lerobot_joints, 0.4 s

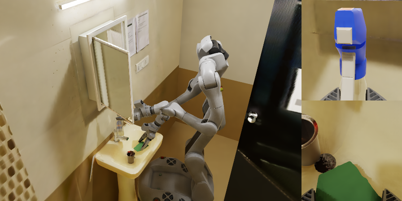R joints -73 3 -24 -64 0 -28 -5, 439 -6 -61, 52 20 -83, 36 -93 0, 83. L joints 91 17 20 -128 -18 27 31, 561 149 340, 95 2 -31, 2 -100 0, 31. Camera 142 1563 1474, 11 -82 -56, -99 -14 0
{"right_j1.pos": -73.3, "right_j2.pos": 3.1, "right_j3.pos": -24.2, "right_j4.pos": -63.7, "right_j5.pos": -0.2, "right_j6.pos": -28.1, "right_j7.pos": -5.0, "right_grip.pos": 69, "left_j1.pos": 91.1, "left_j2.pos": 17.2, "left_j3.pos": 19.7, "left_j4.pos": -128.0, "left_j5.pos": -17.6, "left_j6.pos": 27.4, "left_j7.pos": 31.1, "left_grip.pos": 26}

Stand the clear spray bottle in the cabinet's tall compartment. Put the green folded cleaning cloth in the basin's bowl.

{"right_j1.pos": -63.9, "right_j2.pos": 7.3, "right_j3.pos": -24.3, "right_j4.pos": -41.8, "right_j5.pos": 0.4, "right_j6.pos": -18.1, "right_j7.pos": -5.3, "right_grip.pos": 41, "left_j1.pos": 93.3, "left_j2.pos": 24.0, "left_j3.pos": 13.1, "left_j4.pos": -141.7, "left_j5.pos": -24.6, "left_j6.pos": 38.1, "left_j7.pos": 23.9, "left_grip.pos": 0}
